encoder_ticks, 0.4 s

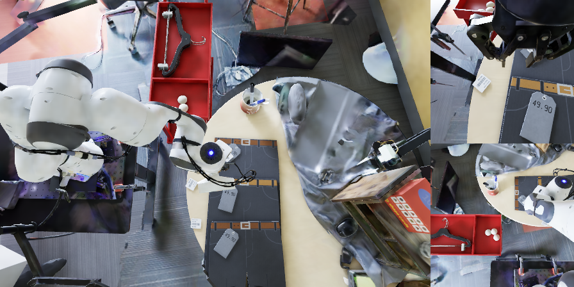R joints 10 28 -14 -127 12 152 -111, 543 -45 58, -1 -2 -100, 99 12 -1, 55. Camera 559 -212 1197, 0 24 -97, 100 0 0
2167,2363,1891,601,2183,3780,789,55

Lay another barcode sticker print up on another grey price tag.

2192,2278,1806,427,2280,3859,1042,54
